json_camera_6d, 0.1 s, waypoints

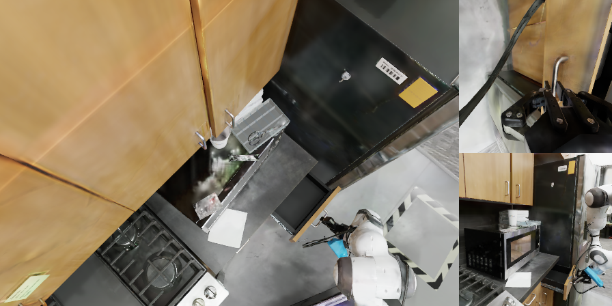R 451 325 1655, -46 -22 86, -56 -68 -47, 19. Camera 1589, 0 -28 -96
{"arm": {"position": [0.451, 0.325, 1.655], "rotation": [-0.689, 0.700, -0.188, -0.562, -0.679, -0.473], "gripper": 0.019}}

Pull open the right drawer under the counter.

{"arm": {"position": [0.468, 0.330, 1.609], "rotation": [-0.691, 0.695, -0.197, -0.556, -0.686, -0.469], "gripper": 0.021}}
